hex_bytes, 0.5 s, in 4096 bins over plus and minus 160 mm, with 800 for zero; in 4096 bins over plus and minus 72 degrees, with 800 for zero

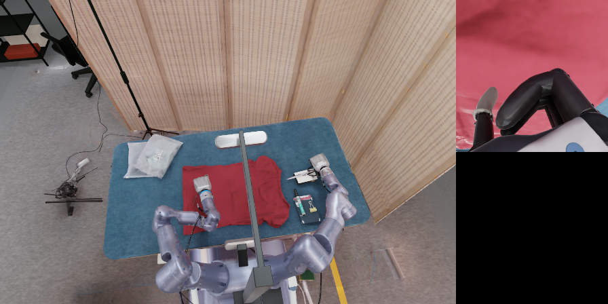R 465 1332 705, 2 100 1, -27 -1 96, 57, tips -10 91 132, -19 142 143, -22 84 85, -39 81 76, -54 84 60. L -132 1299 576, 34 93 11, -31 -1 95, 98, tips 9 76 142, 17 165 139, 25 83 89, 39 87 72, 55 88 60. Camera 1376, -2 85 53, 100 2 0

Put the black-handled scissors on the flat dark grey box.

80480A7FA8008008008E7800800800800800800800800800800800800800800800800800800800800800027800800800800800800800800800800800800800800800
